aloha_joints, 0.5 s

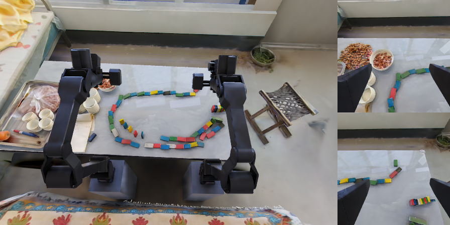R joints 1 69 73 -44 1 1, 349 -227 273, 76 0 -65, 0 -100 0, 86. L joints 1 70 74 -43 0 1, 357 236 280, 78 1 -63, 0 -100 -2, 86. Camera -149 -39 845, 50 -1 -87, 2 -100 2
[0.016, 1.225, 1.300, -0.756, 0.000, 0.021, 1.00, 0.019, 1.204, 1.277, -0.771, 0.013, 0.014, 1.00]

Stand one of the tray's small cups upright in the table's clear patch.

[0.156, 1.335, 1.380, -0.807, 0.008, 0.019, 1.00, 0.019, 1.204, 1.277, -0.771, 0.013, 0.014, 1.00]
